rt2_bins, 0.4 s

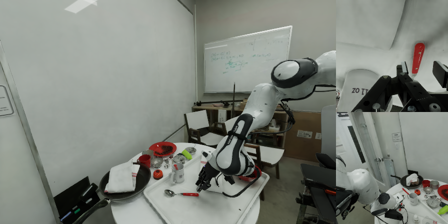R 630 -28 58, 48 23 -85, -43 90 0, 40. Camera 405 559 647, 54 -81 -25, -84 -54 -6

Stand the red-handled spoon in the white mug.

0 127 128 128 128 128 128 132
